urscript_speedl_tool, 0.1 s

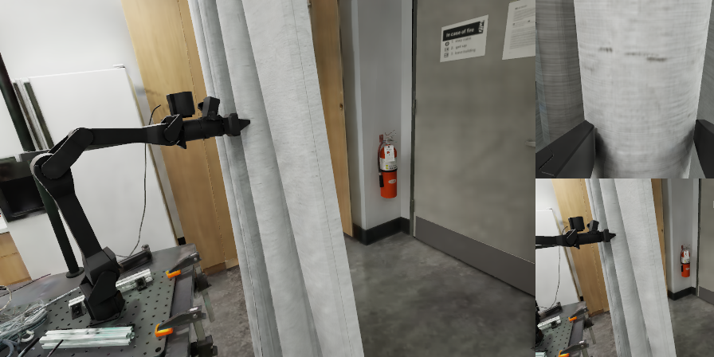R -93 89 863, 82 7 57, 57 -4 -82, 45. Camera 470, -5 31 95, 99 16 0

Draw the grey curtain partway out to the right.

speedl(in_tool([-0.007, 0.003, 0.003, 0.00, 0.00, 0.00]), a=5)
rq_move(140)
